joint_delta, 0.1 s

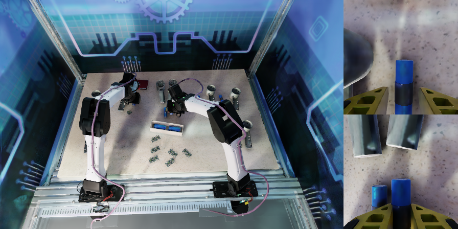R joints 32 124 87 -22 -2 34, 444 -24 28, 42 30 -86, 4 -95 -31, 17. L joints -12 131 100 -34 -2 -5, 523 200 21, 41 -5 -91, -13 -99 0, 33. Camera -147 -8 901, 54 -2 -84, -3 -100 0

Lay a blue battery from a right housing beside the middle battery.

R503502486498502502487 L500501479518505508499
